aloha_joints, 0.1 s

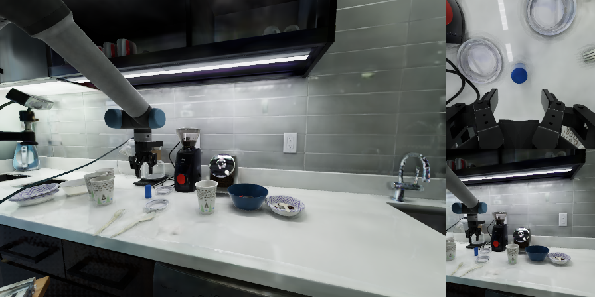R joints -138 -65 98 -123 -90 97, 362 505 120, -1 0 -100, -82 -57 0, 58. Camera 307 -313 310, 52 85 -10, 85 -52 0
[-2.411, -1.131, 1.715, -2.152, -1.569, 1.693, 0.68]

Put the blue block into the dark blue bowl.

[-2.436, -1.077, 1.766, -2.255, -1.568, 1.668, 0.68]
